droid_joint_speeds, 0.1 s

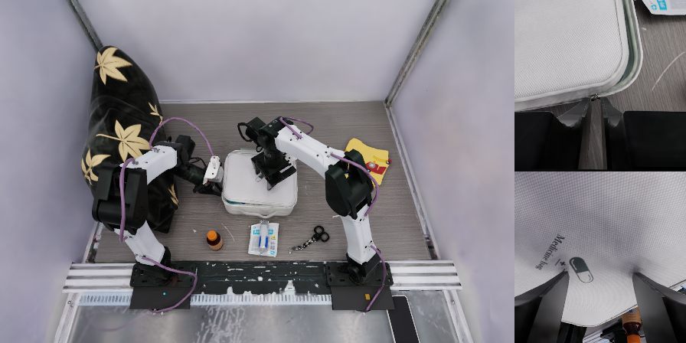R joints 41 119 104 -73 4 98, 297 -18 104, 7 -3 -100, -84 -54 -4, 70. L joints -11 99 61 -54 55 94, 262 136 82, -17 -80 -57, -97 22 -2, 11. Camera -178 -10 947, 51 2 -86, 0 -100 -2

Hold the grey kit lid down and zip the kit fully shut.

[0.00, 0.01, 0.00, 0.00, 0.00, 0.00, 0.22, -0.17, -0.84, -0.79, 0.98, -0.30, -1.33, 0.93]
